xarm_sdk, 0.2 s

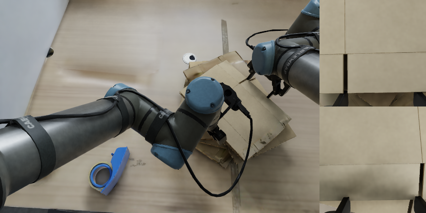R 541 -243 85, -17 18 -97, 72 69 0, 87. L 377 -71 88, 18 -19 -97, -72 -69 0, 88. Camera 91 37 796, 43 6 -90, 12 -99 -1
right.set_servo_cartesian([541.3, -243.4, 85.4, 179.9, -14.6, 133.8])
right.set_gripper_position(844)
left.set_servo_cartesian([377.5, -70.9, 87.5, 179.8, -14.9, -46.3])
left.set_gripper_position(850)

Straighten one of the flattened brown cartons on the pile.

right.set_servo_cartesian([541.2, -251.6, 85.4, 180.0, -15.3, 130.3])
right.set_gripper_position(850)
left.set_servo_cartesian([390.1, -72.3, 88.5, 179.8, -15.0, -49.6])
